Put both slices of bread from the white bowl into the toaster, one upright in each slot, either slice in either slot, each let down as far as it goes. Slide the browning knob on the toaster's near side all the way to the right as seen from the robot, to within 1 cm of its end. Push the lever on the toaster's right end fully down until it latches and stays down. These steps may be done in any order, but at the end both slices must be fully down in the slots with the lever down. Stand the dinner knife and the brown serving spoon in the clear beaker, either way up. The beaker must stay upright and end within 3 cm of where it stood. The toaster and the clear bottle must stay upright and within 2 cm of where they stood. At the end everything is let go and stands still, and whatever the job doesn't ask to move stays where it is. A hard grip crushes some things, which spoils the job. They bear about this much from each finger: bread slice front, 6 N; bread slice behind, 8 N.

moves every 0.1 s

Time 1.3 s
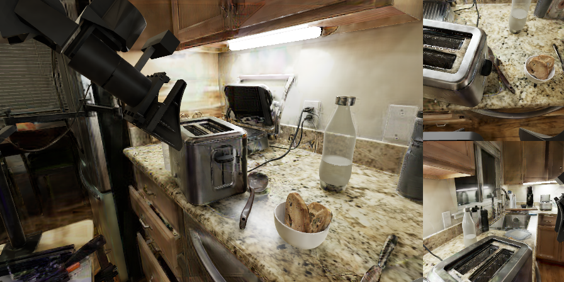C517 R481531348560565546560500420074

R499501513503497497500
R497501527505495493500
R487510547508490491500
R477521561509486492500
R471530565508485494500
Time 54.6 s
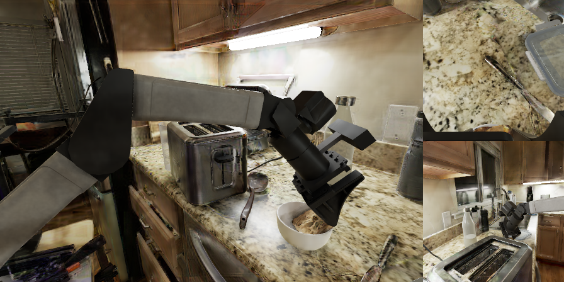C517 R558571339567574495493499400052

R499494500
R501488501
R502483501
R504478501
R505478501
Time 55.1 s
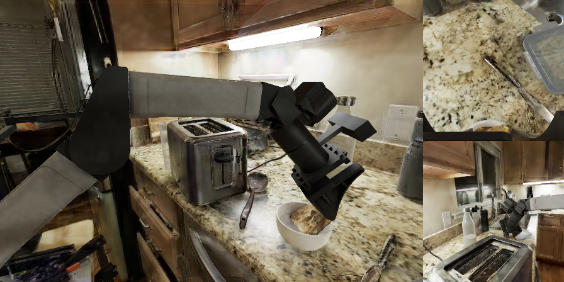C517 R557566339566575495494499400052

R505484501
R505491501
R504501501
R504508501
R504512501
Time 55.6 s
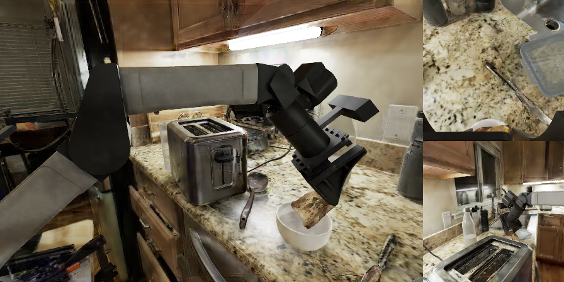C517 R556559338567574496494500400052

R506512502
R507511502
R508511502
R507511502
R507509502
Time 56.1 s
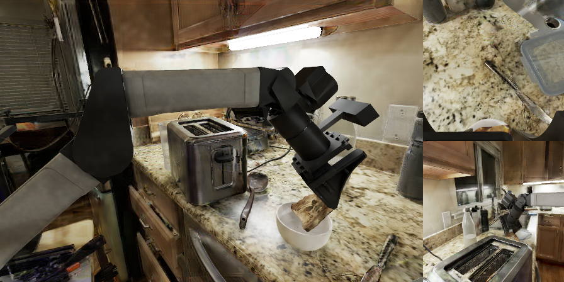C517 R557561338566575495494499400052

R505505502
R505499502
R504495501
R503495501
R502496500
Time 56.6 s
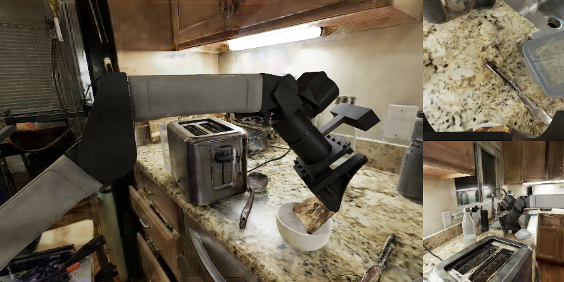C517 R558562339567574495494499400052

R500498500
R499498499
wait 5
R499494500501500499500
R499488500501500498500
R499479500501499496500
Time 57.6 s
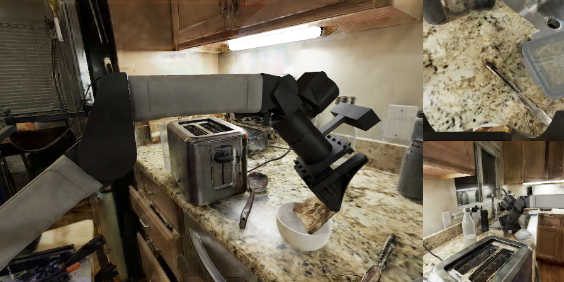C517 R558562339567574495494499400052

R499469500502498494500
R500455501503497490500
R503442502504496487500
R502429504505494483500
R500423506505492481500
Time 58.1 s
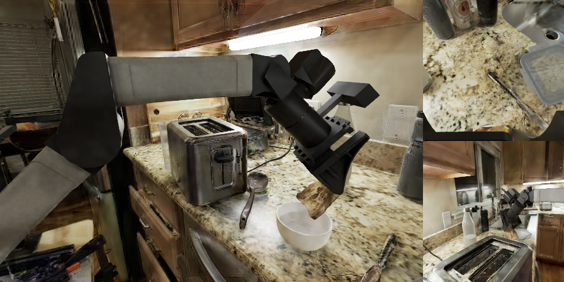C517 R558551339574567498495502400052

R486426510504491482500
R475430514503490483500
R462440518502489486500
R454447525501488488500
R450452528501487489500
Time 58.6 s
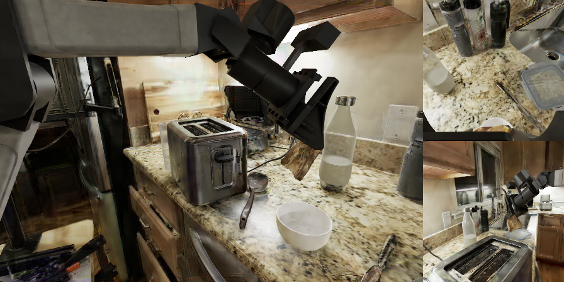C517 R546530342583555507505505400052

R449455527501488490500
R450456523501489490500
R451457520500490489500
R453458523500491488500
R454460527500492488500
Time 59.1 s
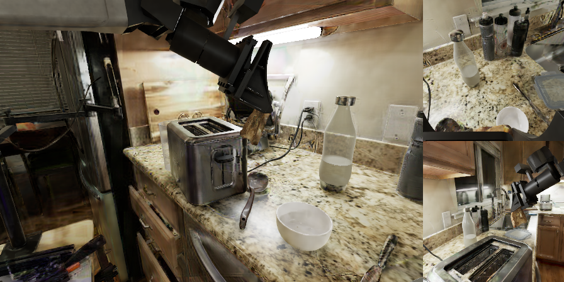C517 R525515352587545520519505402052

R459464536501492488500
R463470542501493488500
R470479548501493488500
R475485552501494489500
R481491555501495489500
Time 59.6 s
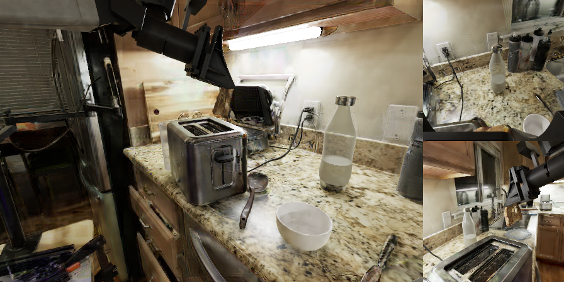C517 R510505373589532532532504405052

R488494558502496490500
R494503559501496491500
R496509559500496492500
R496510553500497493500
R495506549502497493500
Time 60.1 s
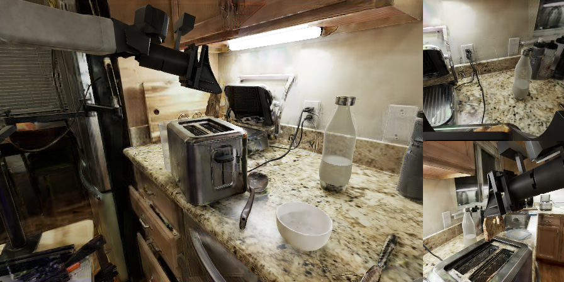C517 R505511396589526538539501408052

R496503540502498494500
R498503532502498494500
R499503524501499496500
R500503519500499497500
R500501514
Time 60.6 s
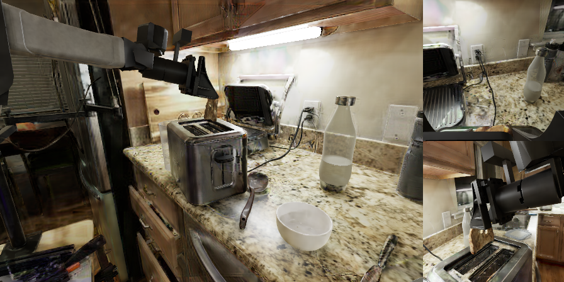C517 R503515405589523540541500409052

R500498510
R500496507
R500495506
R500495506
R500496506
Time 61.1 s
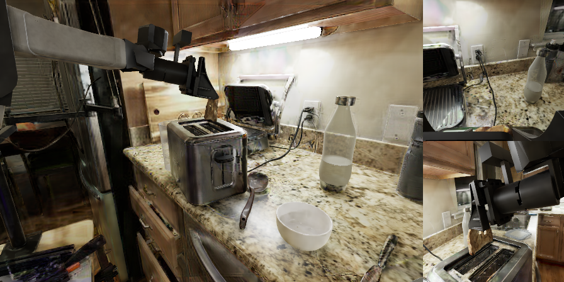C517 R504515406589522540541500409052

R500497506
R500500504
R500502502
R500502500
hold
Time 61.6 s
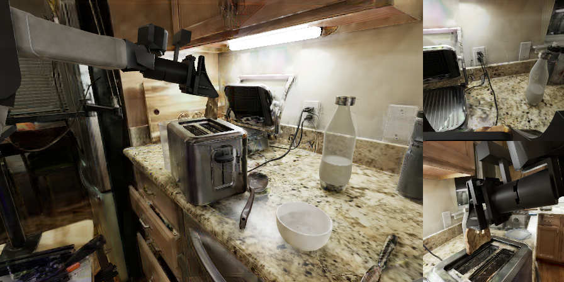C517 R504514408589521541542499409052

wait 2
R500505500
R501509500500500502500
R502518500499501504500
R503527500498501505500
R503535499497502508500
R503541498495502511500
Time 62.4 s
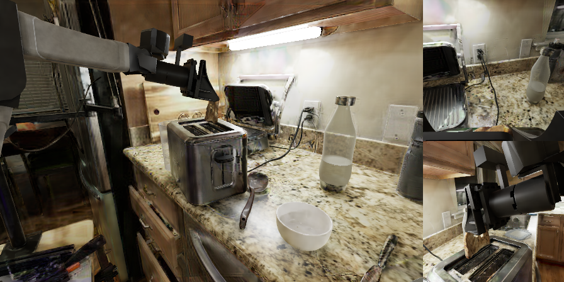C517 R504518409589523540541500409052

R501541497494502514500
R500539496493501516500
R500531494494501516500
R499525492494501517500
R498524491494500517500
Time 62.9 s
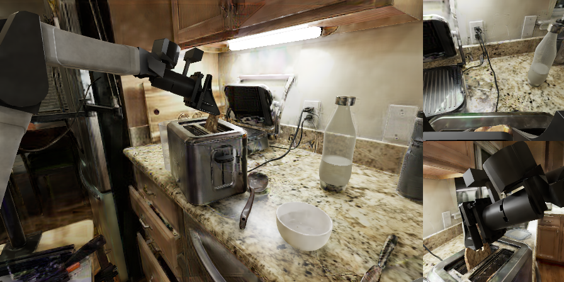C517 R504528410585538537541499409052

R497526492493500518500
R495531491492500519500
R495533491491500520500
R494533489491500519500
R493531488492500519500
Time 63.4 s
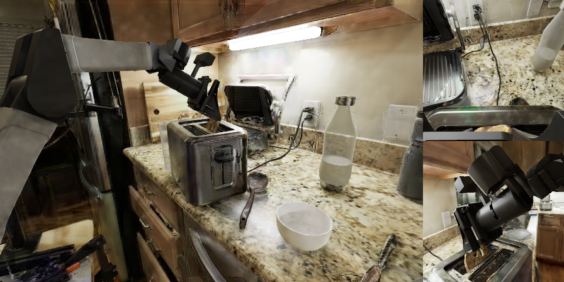C517 R505533410577553535541501409052

R493528487492500516500
R493529487492500515500
R492529487492501513522
R493528487493501511522
R493526488494501509513
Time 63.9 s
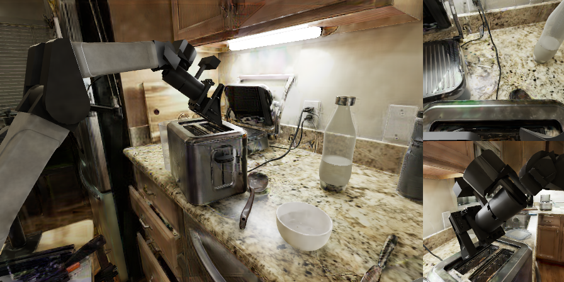C517 R504535410572560534542501409076

R496518490496501507500
R497514491497501506500
R497513491497501506500
R498512493498501505500
R499509495498501503500
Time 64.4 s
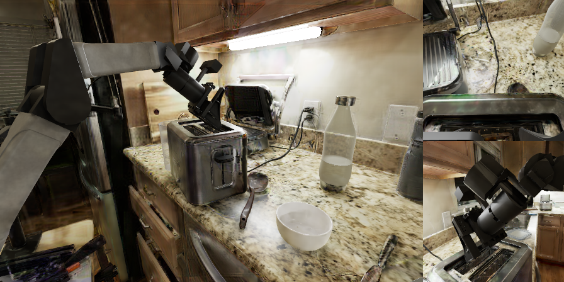C517 R503538407570564532541501409074

R499507498
R499505500
R499503501
R500502501
hold
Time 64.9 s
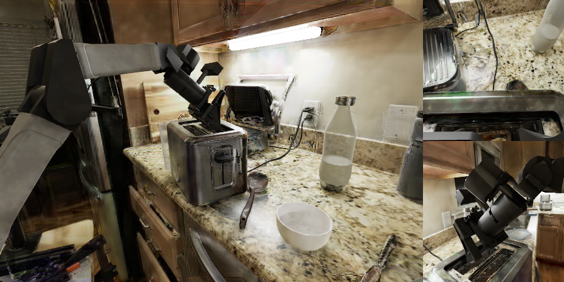C517 R503540407569566531541500409074

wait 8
R500485501503500498500
R500471501506500495500
R501456501508500493500
R501442500511500491500
R505435495512500490500
R506438489511500491500
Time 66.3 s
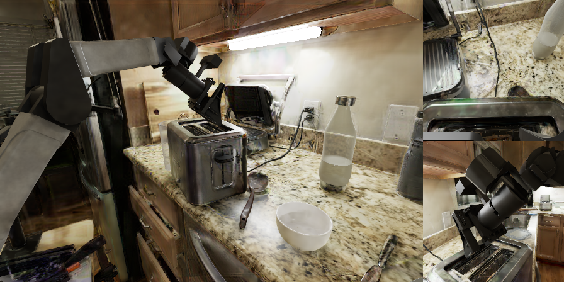C517 R503534408571562534541503409074

R502448484511496496491
R500455482513492501491
R500462468514489508482
R500467458514487512487
R499471450514486515475
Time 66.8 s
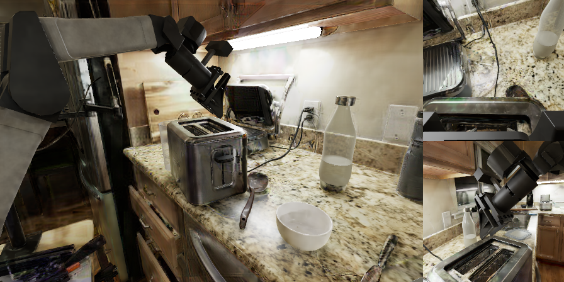C517 R505527399564564543545515412040

R496474447514485517491
R493476448513484517472
R490477449513483517492
R493487454512484514480
R496492459513485511500
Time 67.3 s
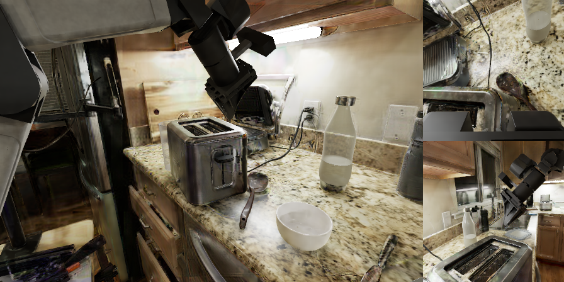C517 R513525374542569559546540421005

R497504478510488505490
R494518494507491502500
R490523507505492500500
R490518514506493498500
R494507514506495495500
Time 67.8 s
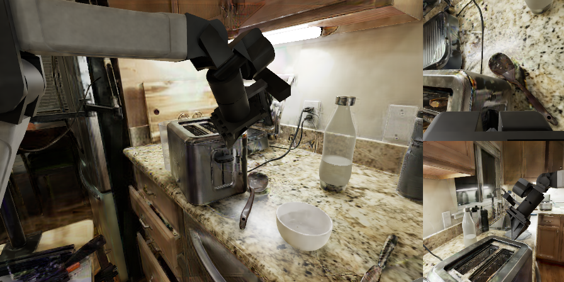C517 R511542369528573563544549424000

R496500512507496494500
R497493509506497494500
R497489507505498495500
R498483506505498494500
R498482506505498494500
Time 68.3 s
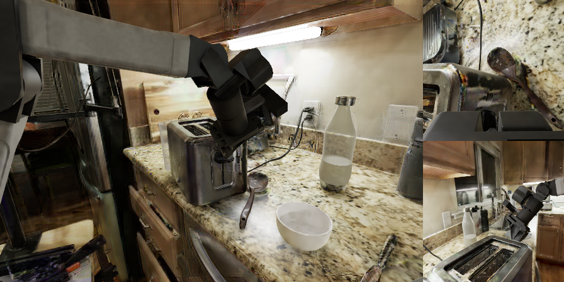C517 R510549370526572564545550426000

R497483506504498495500
R498483506504498495500
R497483506504498495500
R498483506504498496500
R498484506504498496500
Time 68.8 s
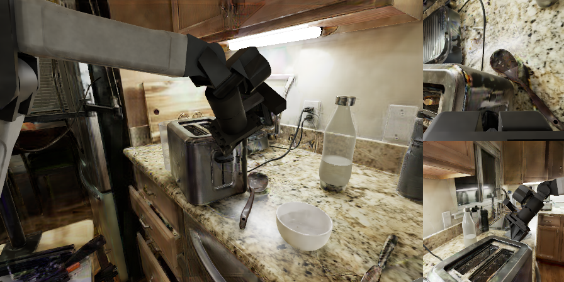C517 R509548371526571566546551427000

R498487503503499497500
R499490500
R500494499
R501499498
R500504498
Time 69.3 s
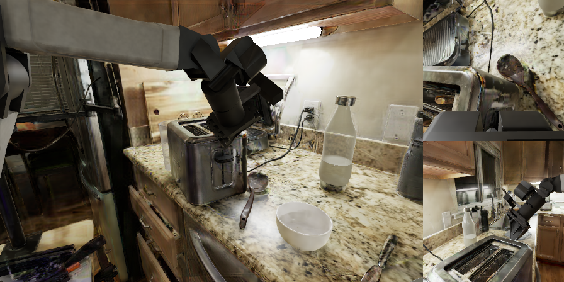C517 R509543372528567568549551429000

R500505498
R500505498
R500505498
R500505498
R500504499
R500504499
R500504499
R500504499
R500504499
R500504499
R500504499
R500503500
R500503500
R501503500
R501502500
R501502500
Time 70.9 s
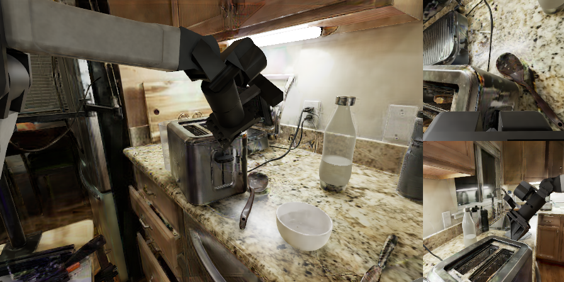C517 R509544372527568568548551429000

hold
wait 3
R501505500
R501510501
R500518501
R501523502
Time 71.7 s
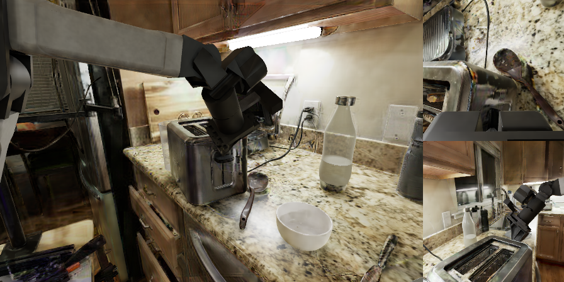C517 R508549371526570567547552428000

R504524501
R505524501501500497500
R504525501501500497500
R504526501501500497500
R504528501
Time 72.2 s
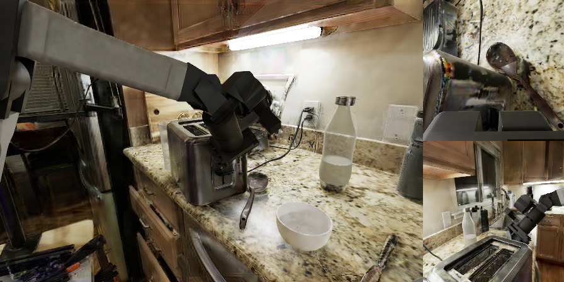C517 R508558371526569568547552429000

R504530500
R503535500
R503539499
R503541499
R503543499
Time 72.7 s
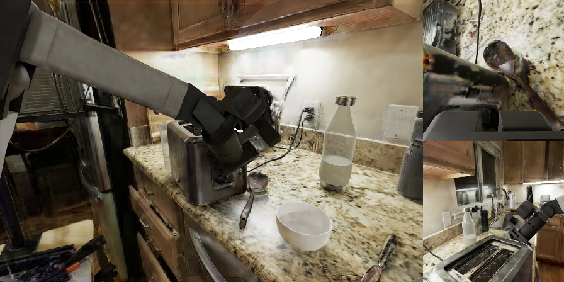C517 R508563372527565571548555432000

R503542498496500499500
R503541498494501499500
R502541498492501500500
R501542497491501501500
R501542496491501501500
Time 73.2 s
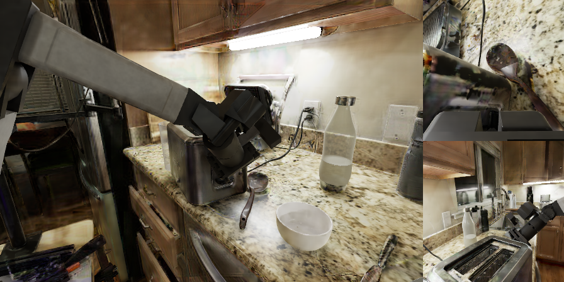C517 R508563372527562573549557434000

R500541496491501501500
R500541496491501501500
R501542496491501501500
R501529496491501501500
R501517496491501501500
R502499495491501501514
R504480494491501501505
R512474476492501499509
R520473458494501498500
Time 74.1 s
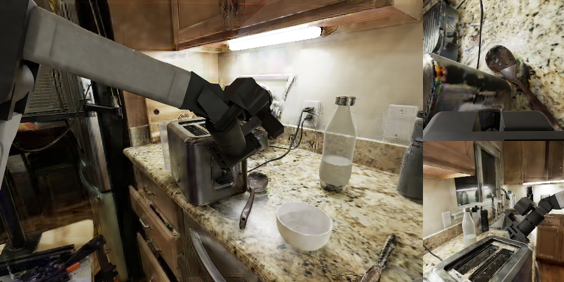C517 R510558371527567569548553430006

R536483444494501492514
R548492439494501486500
R556499444493499481511
R559503450492498478506
R564502454492497475507
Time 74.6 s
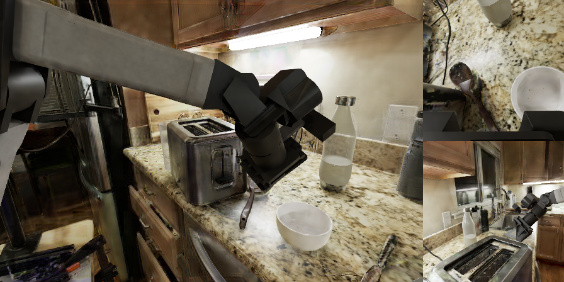C517 R529559347540568561549541423023

R570497454492498472500
R574496455491499470500
R576497458491499470500
R573500465491499473500
R570504471492499475500
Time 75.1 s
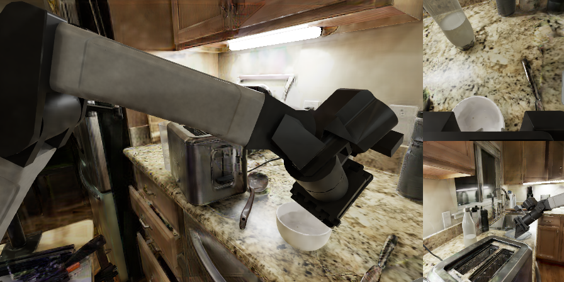C517 R553565330557561555555520419024

R562505478493499478510
R555505483494499481510
R548501487495499483505
R543497489495499484500
R535494490496499487500
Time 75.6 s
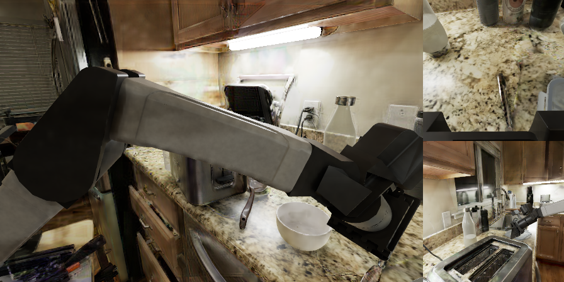C517 R569574326565556552557509419035

R530493491497499488500
R522490492498499490500
R515489493498499492500
R511488495498499493500
R511487496499499493500
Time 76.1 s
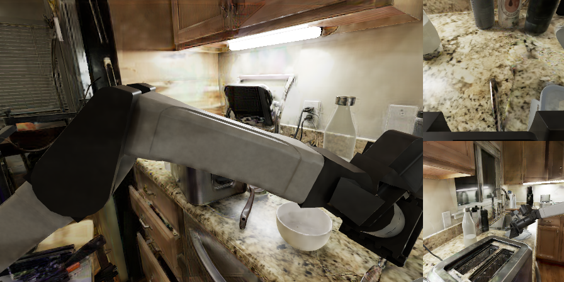C517 R573575324567554551558505419035

R510488497499499494500
R510487497499499494500
R509489497499499494500
R505493498499500496500
R502498499
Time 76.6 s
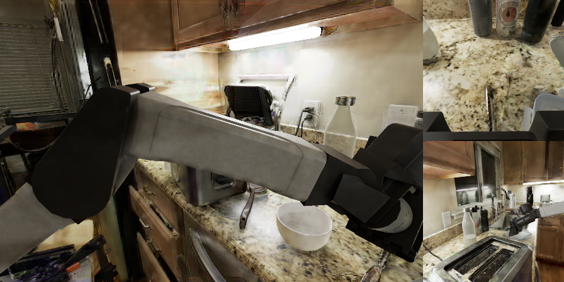C517 R576571323569551551558501419035

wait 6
R498501501
R498501501
R498501501
R498501501
R498501500
hold
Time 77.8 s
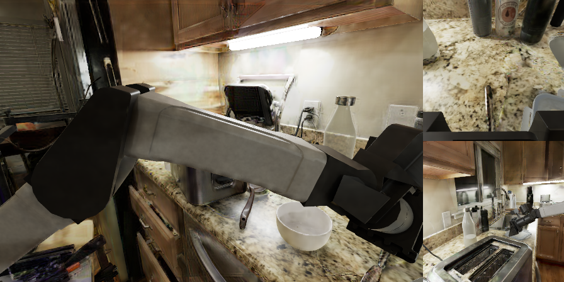C517 R576572323570551550558501419035

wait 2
R500497501
R500497501
R505505504
R509512507
R516522512500499500500
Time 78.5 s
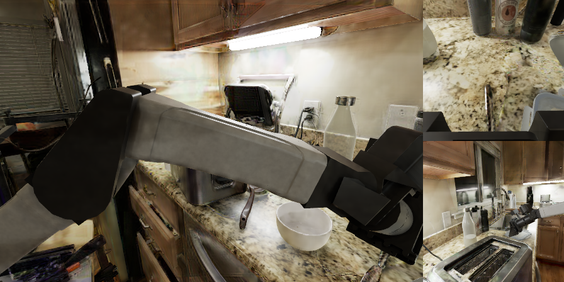C517 R577573323570551550558501419035

R522532516
R518534516
R510532515500499502500
R504524510
R504513507
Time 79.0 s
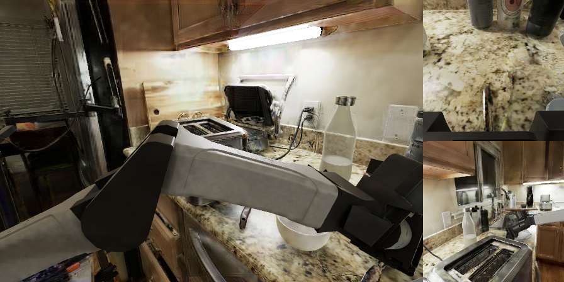C517 R582583327569551551559500420035

R504505504
R503503503
R503504504
R503504503
R503504504
R502505504
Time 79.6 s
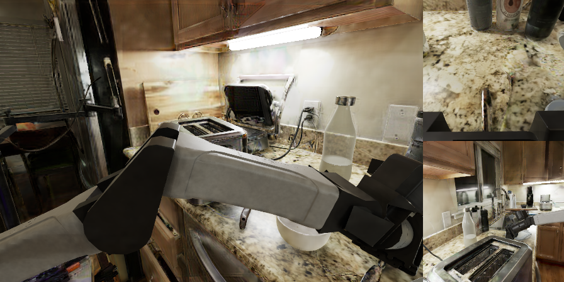C517 R583582327570550551559499419035

R501506503
R499506503
R500504502
hold
hold
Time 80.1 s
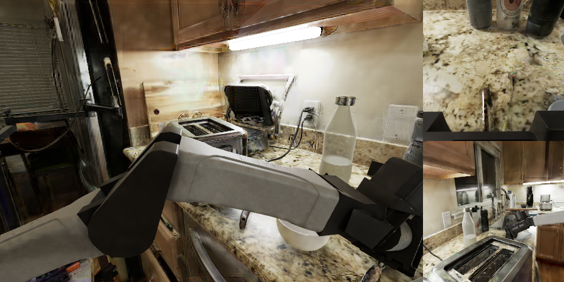C517 R583584328570551551559500419035

hold
hold
hold
R499500500500500501473
R499500500500500501473
R498491495500501498486
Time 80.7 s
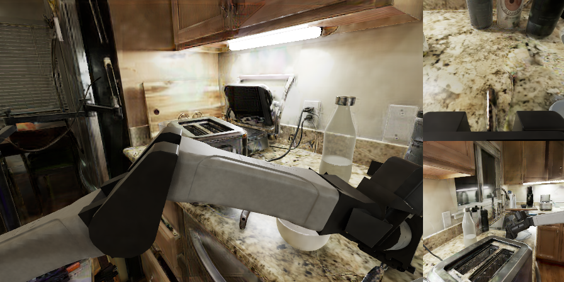C517 R583584328570551551559500419013

R496482490500503495500
R485478483500506495500
R475473475500509496500
R469474472500512497504
R470474468500515495500
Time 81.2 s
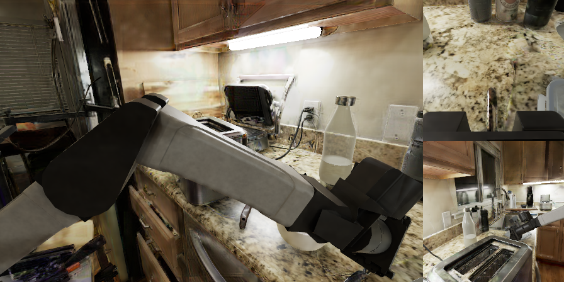C517 R573584325571552546554501416013

R471475467500518494500
R471475467500520493500
R470478471500521493500
R469480475500522493500
R471484481501521494500
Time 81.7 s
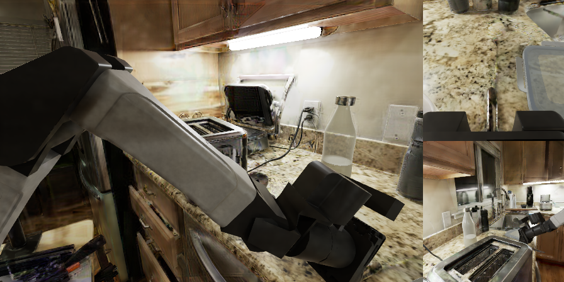C517 R558584316580553529534500406013

R473488484501519495500
R477493492502514497500
R479498497502510498500
R485498498502506499500
R488498498501504500500
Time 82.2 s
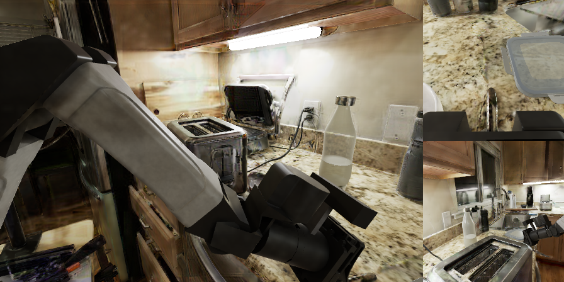C517 R552584314585550518520500402013

R489498498500502501522
R489498498500501502522
R489498499500500502516
R489498502
R491498502
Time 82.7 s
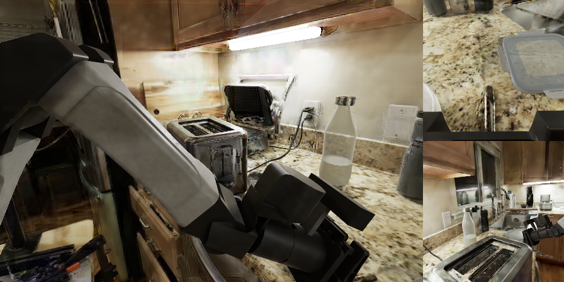C517 R551584312585550515518500402035

R494498501
R497498501
R494502501499499510500
R490506500497500520500
R494506500496500527500
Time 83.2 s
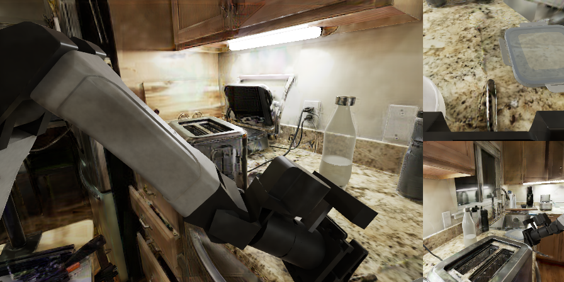C517 R548583313579559516519501402035

R499507501495500531500
R505511500494500531500
R503523499493500533500
R504529498493501531500
R509528498494501526500
